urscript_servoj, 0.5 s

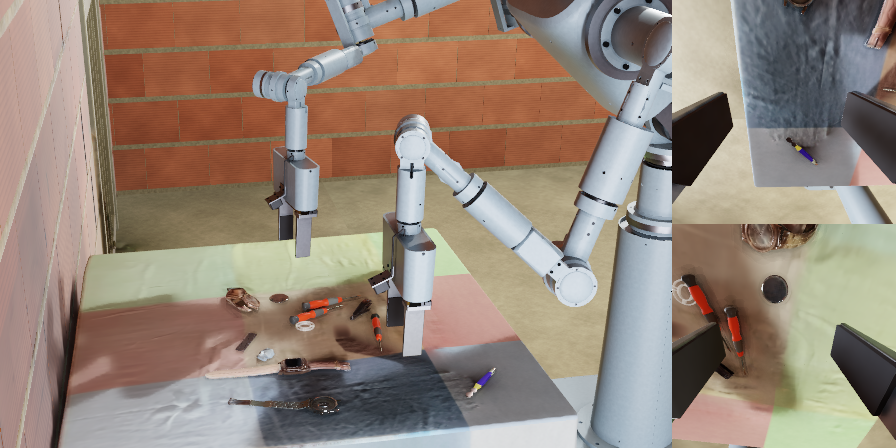R joints 27 95 14 -48 65 87 39, 562 -34 114, 4 2 -100, 20 -98 -2, 87. L joints -156 -89 102 -113 -7 131 -16, 457 412 136, 2 0 -100, 1 -100 0, 88. Camera 820 1725 865, -18 -91 -37, -98 19 0
servoj([0.4727, 1.6629, 0.2511, -0.8308, 1.1308, 1.5117, 0.6889]) # right
rq_move(1) # right
servoj([-2.7146, -1.5471, 1.7787, -1.9717, -0.1262, 2.2838, -0.2801]) # left
rq_move(0) # left

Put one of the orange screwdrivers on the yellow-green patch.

servoj([0.4024, 1.8242, 0.2609, -0.6820, 1.0461, 1.4801, 0.6673]) # right
servoj([-2.7200, -1.5455, 1.7767, -1.9658, -0.1285, 2.2830, -0.2783]) # left
rq_move(3) # left
